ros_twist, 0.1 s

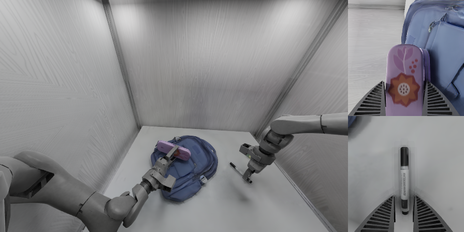R 341 -428 28, -3 -2 -100, 46 -89 0, 39. L 432 15 141, 83 -53 -18, -12 15 -98, 83. Base. Camera 46 26 675, 83 0 -55, -1 -100 0

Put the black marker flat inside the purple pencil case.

right_twist: {linear: {x: -0.006, y: 0.000, z: -0.010}, angular: {x: 0.00, y: 0.00, z: 0.00}}
right_gripper: {position: 0.041}
left_twist: {linear: {x: 0.000, y: 0.000, z: 0.000}, angular: {x: 0.00, y: 0.00, z: 0.00}}
left_gripper: {position: 0.077}
cmd_vel: {linear: {x: 0.000, y: 0.000}, angular: {z: 0.00}}
